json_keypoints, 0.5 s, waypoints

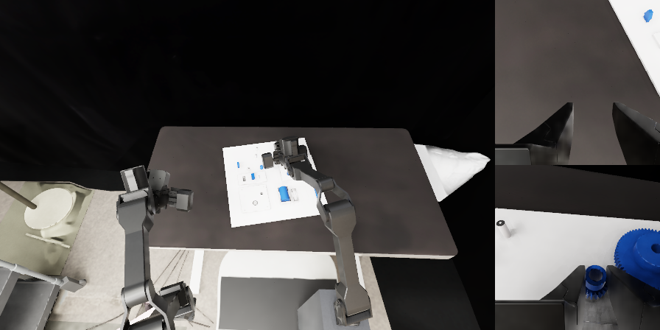R 603 -70 40, 78 22 -58, 28 -96 1, 13. L 309 301 209, 66 -10 -75, -14 -99 0, 27. Camera -95 24 945, 57 4 -82, 3 -100 -3
{"right": {"points": [509.7, -96.5, 110.0, 598.7, -54.1, 39.7, 607.8, -85.3, 39.9]}, "left": {"points": [230.2, 312.4, 298.4, 305.9, 277.9, 208.8, 312.4, 324.0, 208.7]}}

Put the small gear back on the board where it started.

{"right": {"points": [510.2, -97.1, 104.5, 596.1, -45.9, 33.6, 610.3, -93.9, 33.8]}, "left": {"points": [231.0, 312.6, 298.8, 306.0, 278.2, 208.6, 312.4, 324.3, 208.4]}}
